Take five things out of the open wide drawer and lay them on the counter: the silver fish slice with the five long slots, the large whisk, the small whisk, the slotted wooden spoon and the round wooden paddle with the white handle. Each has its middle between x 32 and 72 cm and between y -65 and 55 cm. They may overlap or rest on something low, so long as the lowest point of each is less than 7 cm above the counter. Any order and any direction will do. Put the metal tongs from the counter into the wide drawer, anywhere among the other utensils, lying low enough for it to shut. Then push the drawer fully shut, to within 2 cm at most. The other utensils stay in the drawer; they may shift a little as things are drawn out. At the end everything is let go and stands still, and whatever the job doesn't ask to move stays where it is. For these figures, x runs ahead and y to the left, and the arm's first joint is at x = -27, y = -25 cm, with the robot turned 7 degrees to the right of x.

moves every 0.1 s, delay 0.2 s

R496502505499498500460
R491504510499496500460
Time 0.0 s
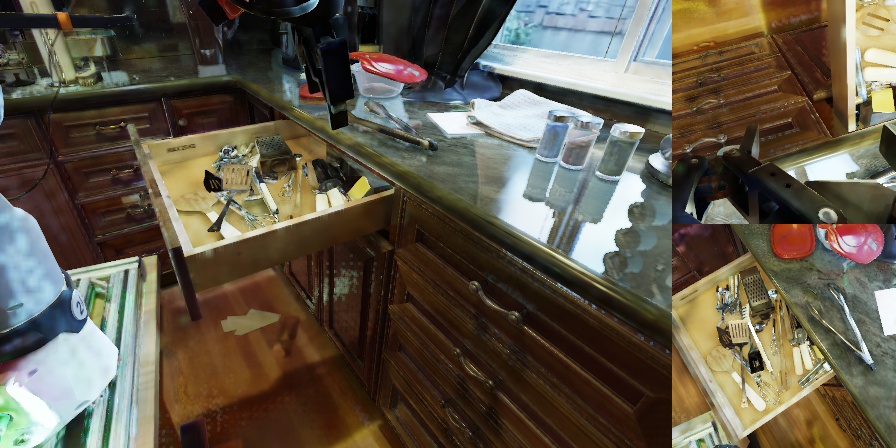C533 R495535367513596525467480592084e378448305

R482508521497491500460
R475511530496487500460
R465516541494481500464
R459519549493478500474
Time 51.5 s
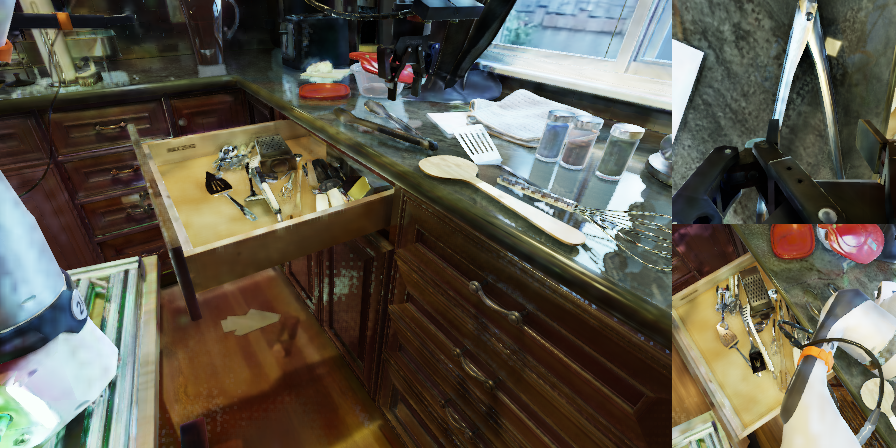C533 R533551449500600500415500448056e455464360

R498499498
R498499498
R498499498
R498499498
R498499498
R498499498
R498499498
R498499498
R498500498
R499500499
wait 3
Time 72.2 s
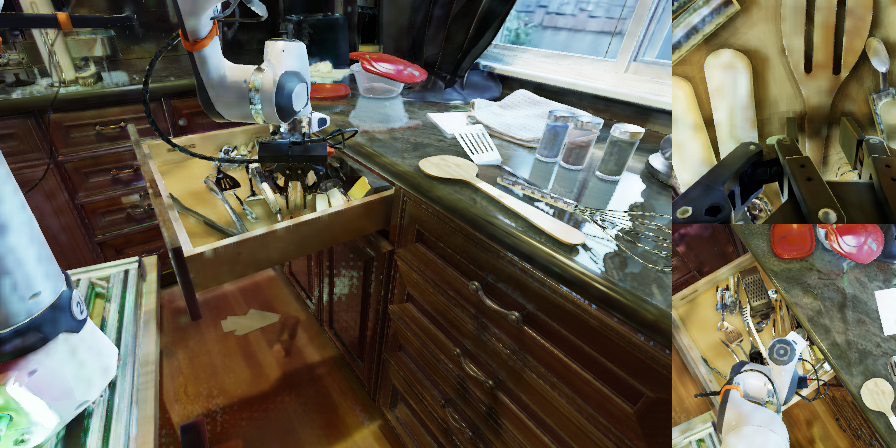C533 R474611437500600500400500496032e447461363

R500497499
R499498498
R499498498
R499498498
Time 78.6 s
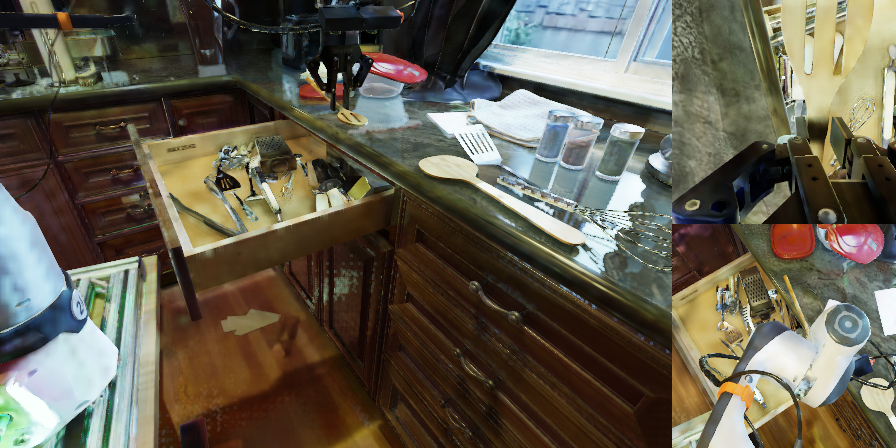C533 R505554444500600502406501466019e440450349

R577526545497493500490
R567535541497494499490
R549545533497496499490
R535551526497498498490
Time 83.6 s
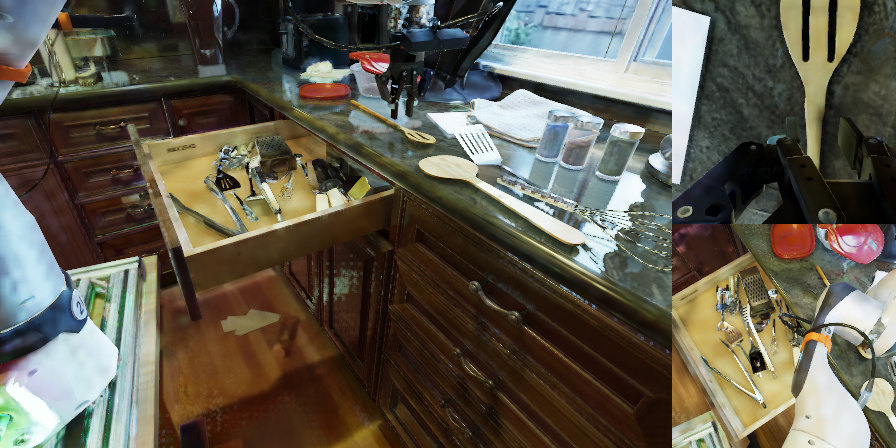C533 R533562463502600502408503462031e461474366

R406495502498513502500
R401502501499514501500
R401504499500514500500
R403508497500515500500
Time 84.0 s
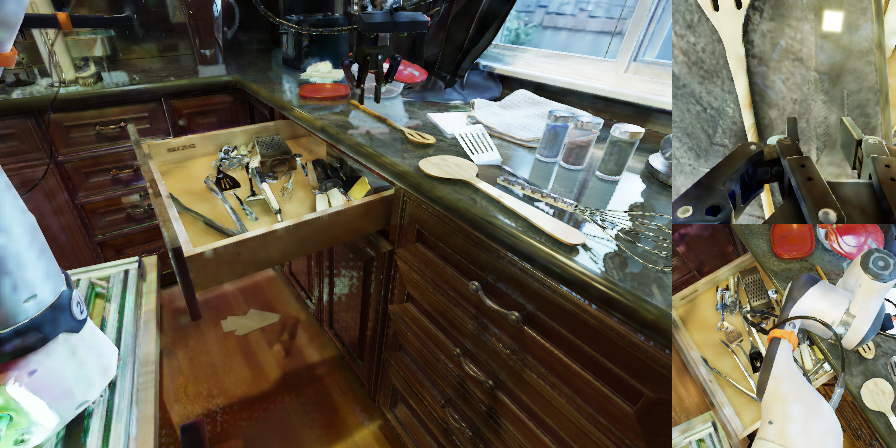C533 R508558467501600500404501473031e451465364

R405511497500515500500
R418529497501515500500
R430545498501515500500
R454560497501514500500
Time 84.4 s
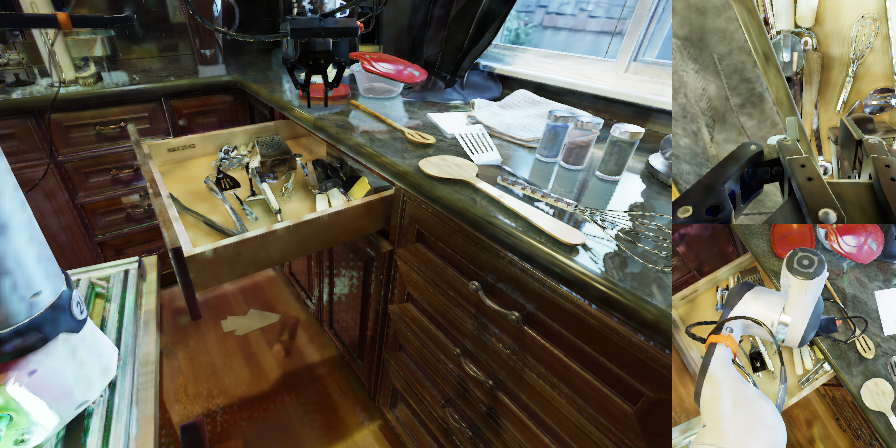C533 R479562469502600500401502486031e441457363

R474568498501513500500
R494564500500509499500
R504560503500506499500
R507546506500503499500
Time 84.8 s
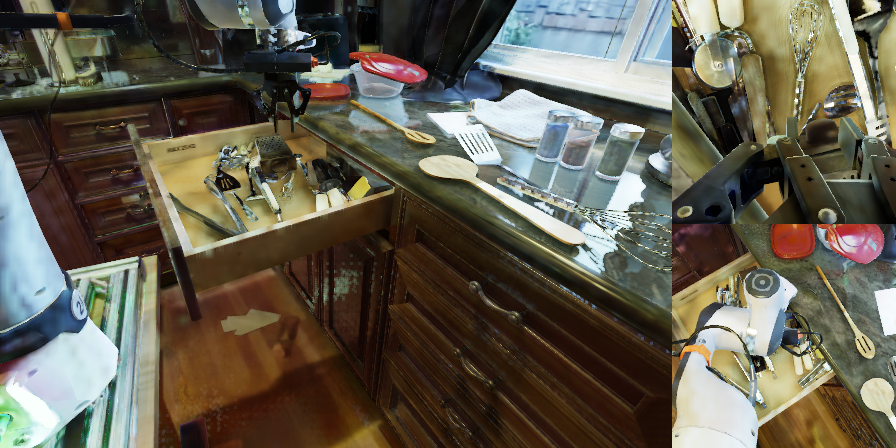C533 R465580467501600500400501499031e439457365

R506535508
R505522509
R505513509
R505507509
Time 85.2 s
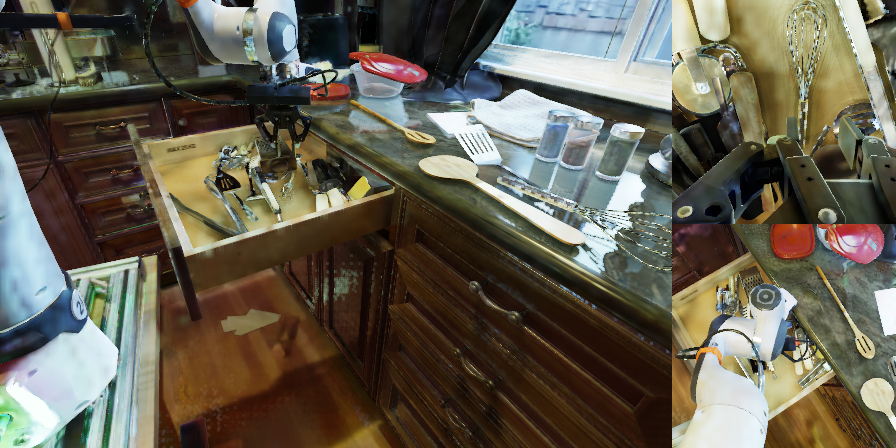C533 R465592466500600500400500501031e442461368

R505505509
R505504509
R505504508
R504504508
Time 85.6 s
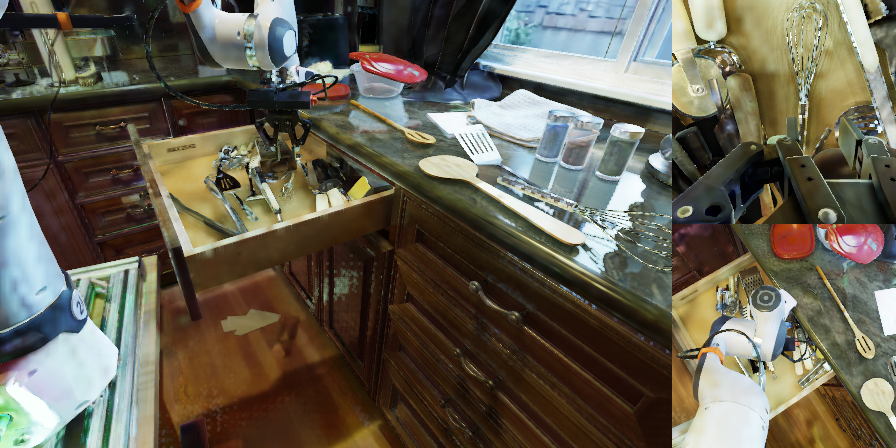C533 R465593466500600500400500501031e442462369

R503504507
R503503505
R502502502
hold
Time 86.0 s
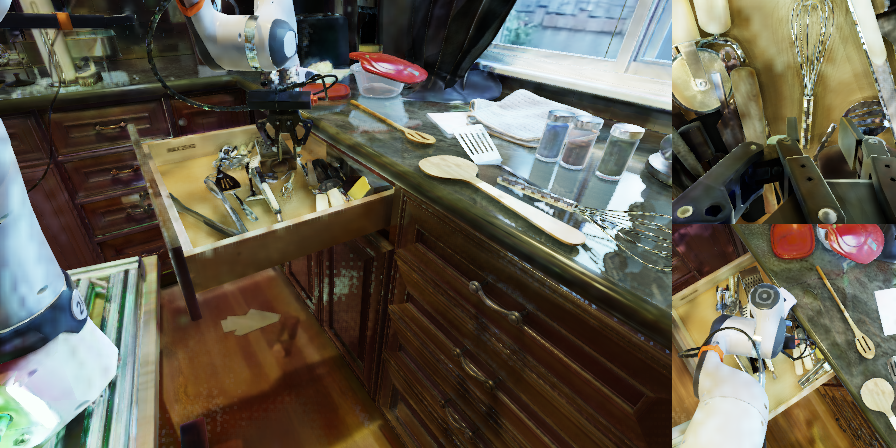C533 R466594468501600500400501502031e442463371

hold
R499498498
R499498498
R499498498
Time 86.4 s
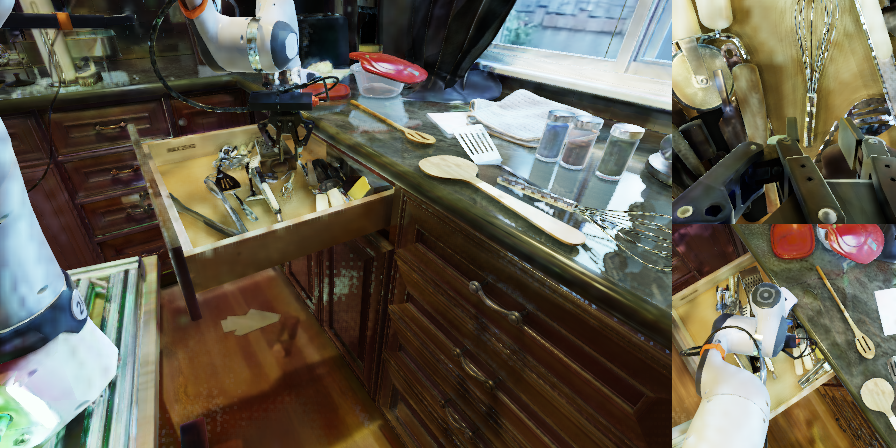C533 R467594468502600501400502502031e442464371

R499498498
R499498498
R499498498
R499498498
R499498498
R499498498
R499498498
R499498498
R499498498
R499499498
R499499498
R499500498
R499500498
R499500498
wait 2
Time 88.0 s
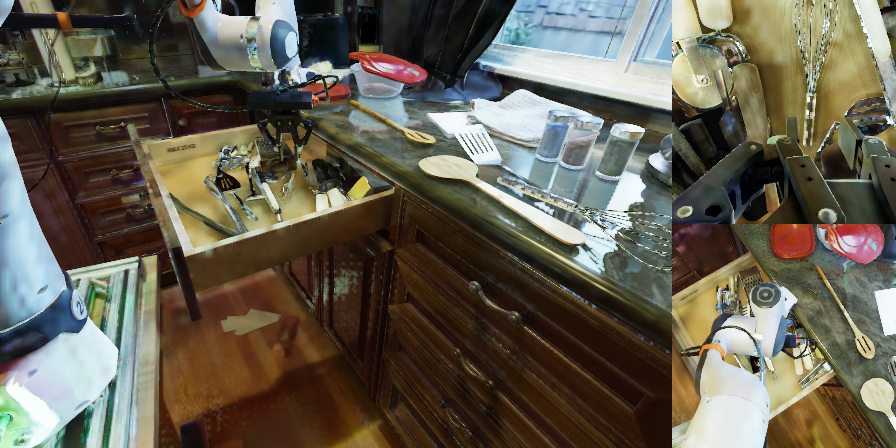C533 R466594468502600500400502502031e442464371

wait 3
R500505500
R500510500
R500518500
R500526502500501501500
R501532504
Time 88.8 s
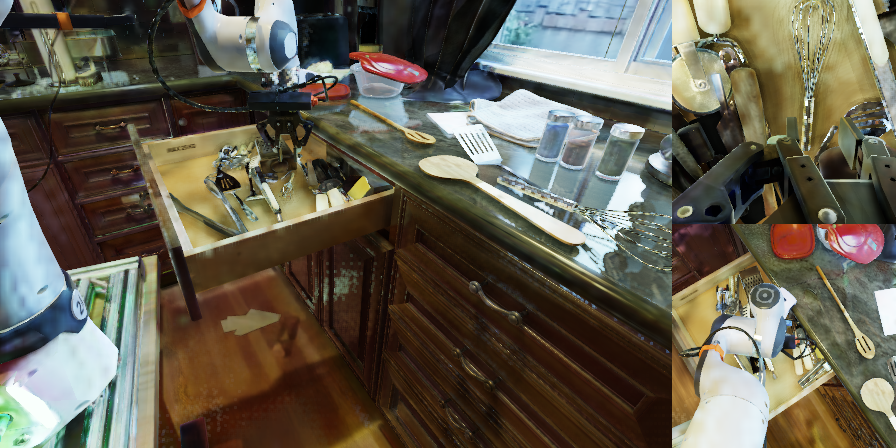C533 R466595467501600499400501501031e442464371

R503538507
R504537509
R505535510
R505529512
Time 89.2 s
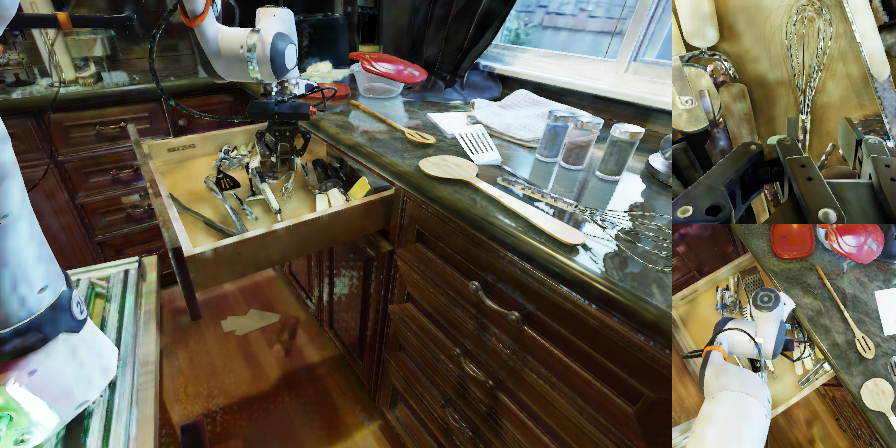C533 R465602465500600498400500502031e443466373

R505524513
R505518514
R505514514
R506511514
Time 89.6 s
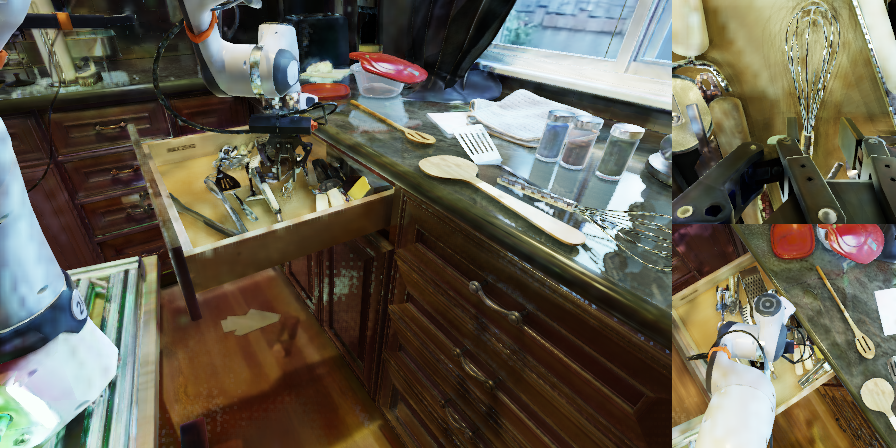C533 R465607464499600498400499502031e445469375

R506510513
R506510513
R506510513
R504510511
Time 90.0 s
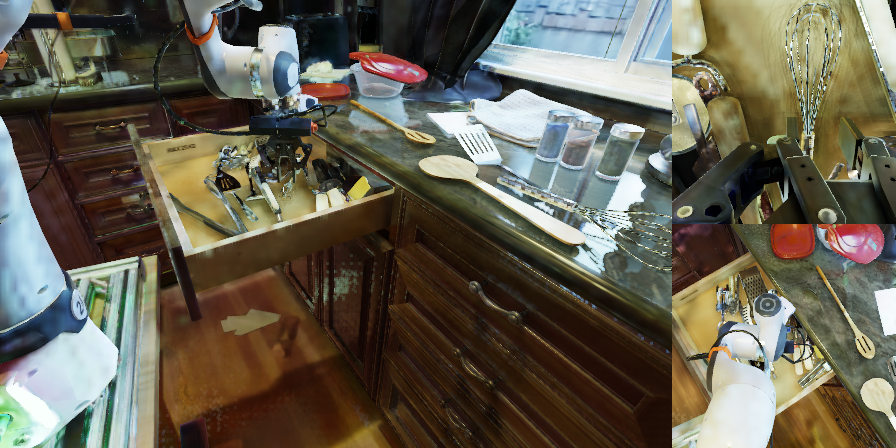C533 R465608465499600498400500502031e445470376

R503507508
R502504504
R501501502
hold
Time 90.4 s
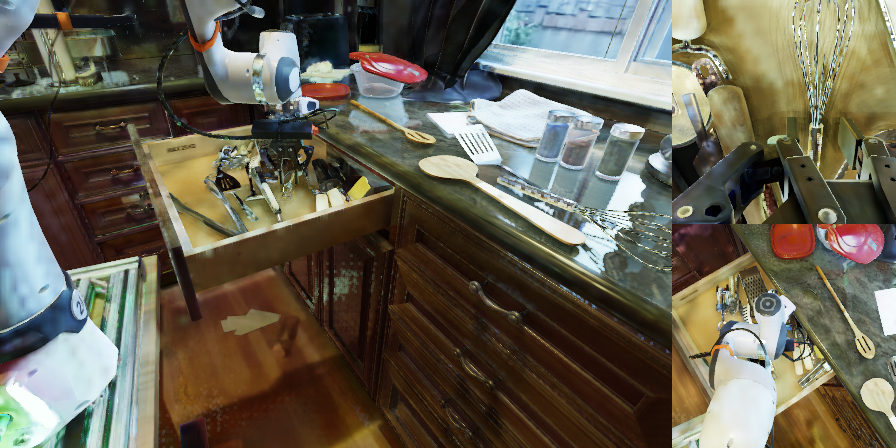C533 R466611468500600500400500502031e445472377

R500497499
R499498498
R499498498
R499498498
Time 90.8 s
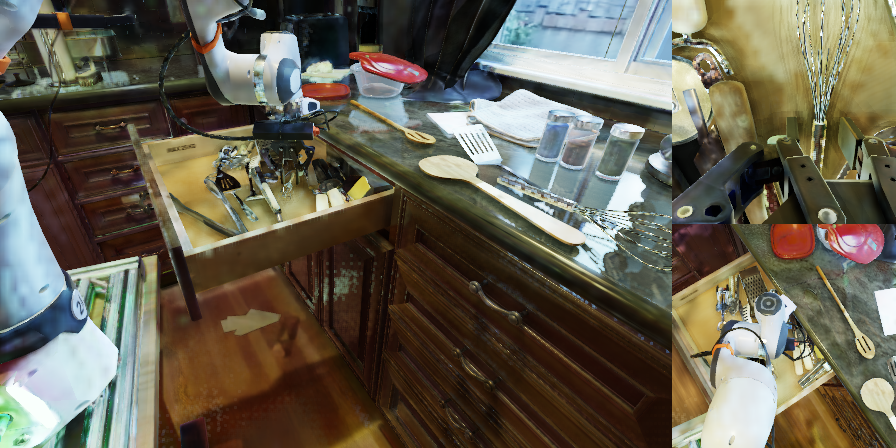C533 R466611468501600500400501502031e445473378

R499498498
R499498498
R499498498
R499498498
R499498498
R499498498
R499498497
R499498497
R499498497
R499499497
R499499498
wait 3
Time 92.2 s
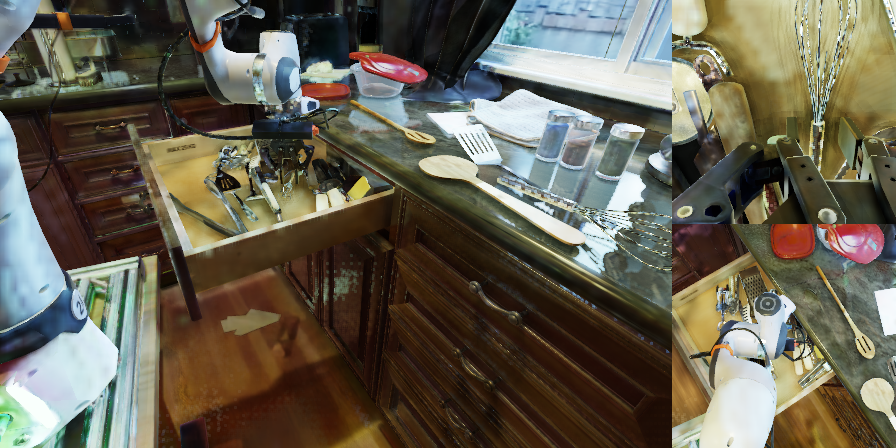C533 R466610468501600500400501502031e445472377

R500501500500500500469
R500500500500500500469
R501500500500500500473
R501500500500500500482
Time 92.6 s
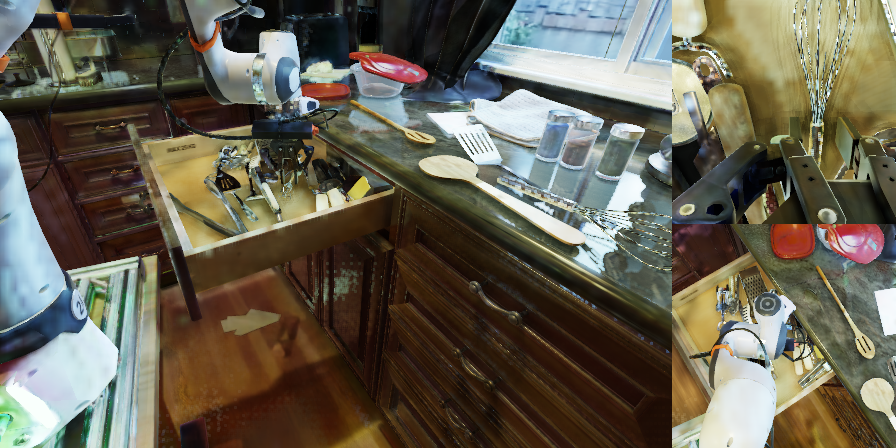C533 R466610468501600500400501502014e445472377

R501500500500500500491
R501500500500500500491
R501500500500500500491
hold
R501496499
R500493498
R500484495
R500476491
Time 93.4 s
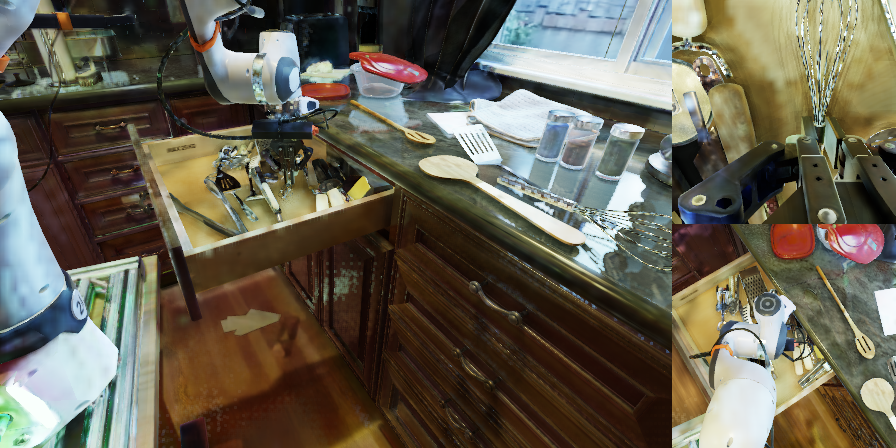C533 R466610468501600500400501502009e445471377

R499463486
R498452482
R496439482499498502491
R494431482499496503491
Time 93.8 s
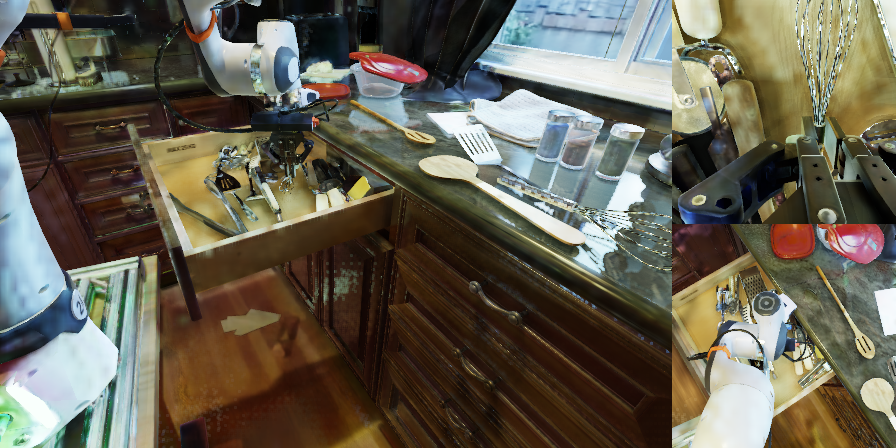C533 R467602466503600500400503502009e443466373

R494427484499494503491
R493426486500493503491
R493434488500494503491
R493443489500494503491
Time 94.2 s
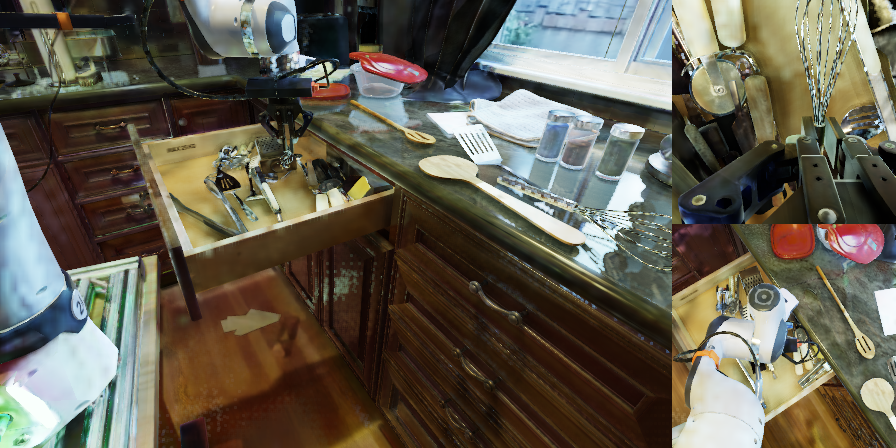C533 R468581463503600500400503500009e438457364

R494457491500494504491
R494468493500495504491
R495481495500496504491
R495489498500496504491
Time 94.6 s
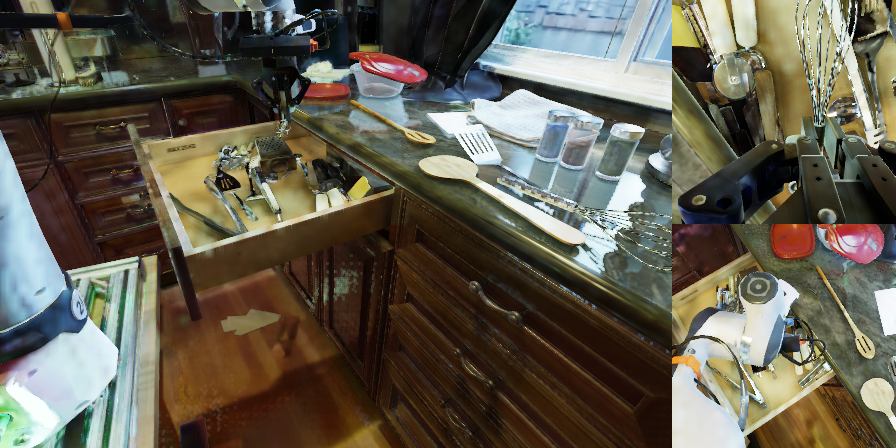C533 R467565461504600500400504497009e433451357

R494495499500497504491
R494498500500497504491
R494499501500497504491
R495498501501497504491
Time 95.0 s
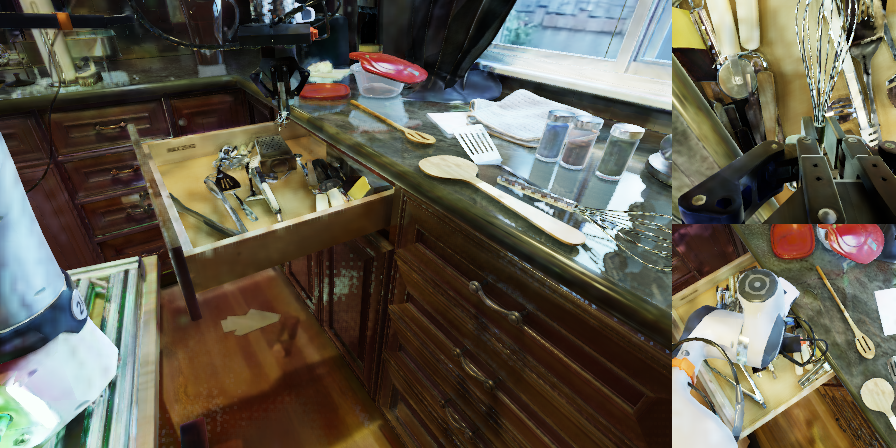C533 R467563460504600499400504496009e432449355

R495498501501497504491
R495498501501498504491
R496498501501498503491
R498498501
hold
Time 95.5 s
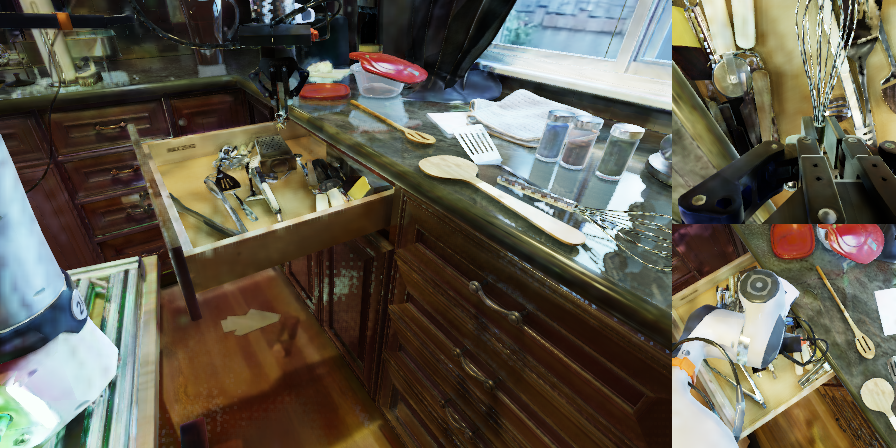C533 R466563460501600500400501494009e432449355

hold
hold
hold
hold
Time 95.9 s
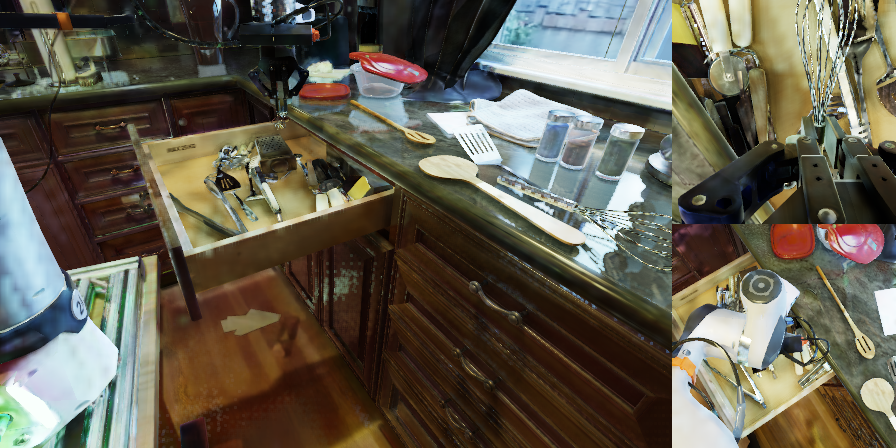C533 R466562460501600500400501493009e432449355

R506498503
R512495505500499500491
R525492511500498500491
R536491517500497500491
R552492525499496500491
R563497532499495501491
R574503538499494501491
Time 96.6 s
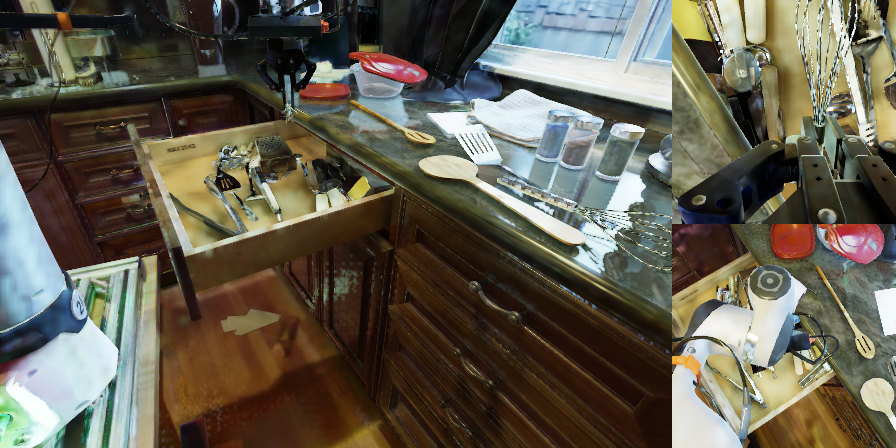C533 R473557462501600501400501491009e435451356

R581507542499493500491
R580517542499494499491
R576526541499494499491
R559537534498496498491
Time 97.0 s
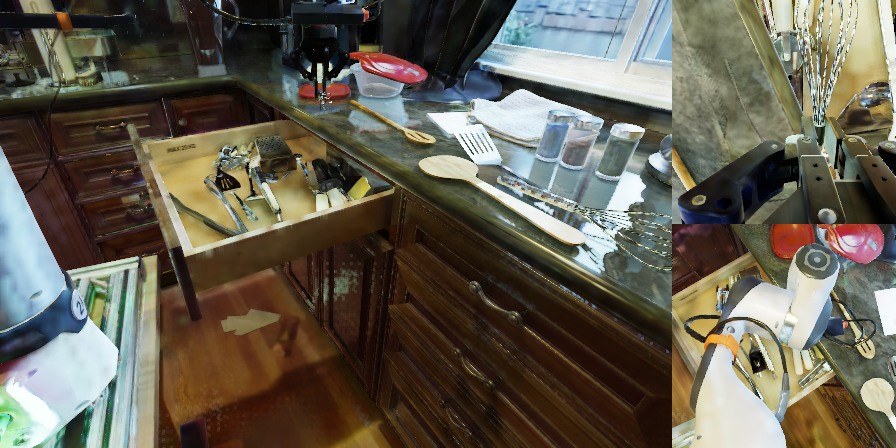C533 R493554469499600501401499485009e444459363

R545545528498497498491
R529544520498499497491
R518538515498499497491
R513527511498499496491
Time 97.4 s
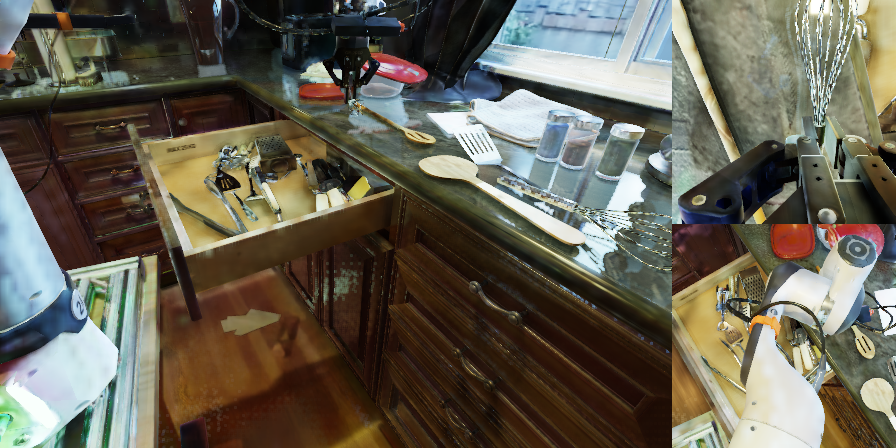C533 R506563476497600501402497482009e452470370

R511518510499499496491
R510513509499499495491
R509511508499499495491
R508511507499499495491
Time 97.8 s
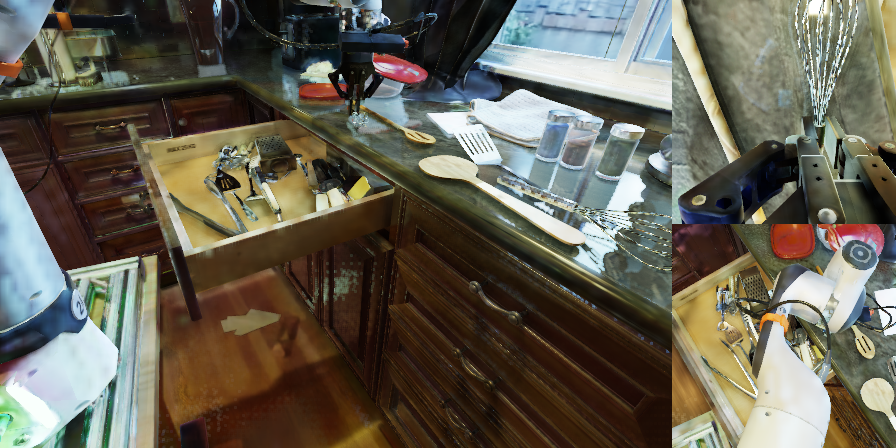C533 R507567477496600501402496482009e455474373

R508511507499500495491
R508512507498500495491
R507511507499500496491
R505508506500501497491
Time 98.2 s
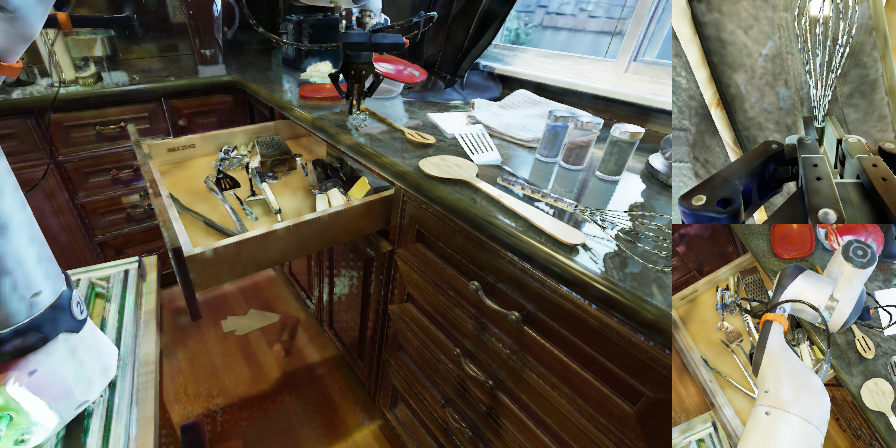C533 R508568477498600500402498480009e455475373

R504505504
R503501502
R502498500
R500497499
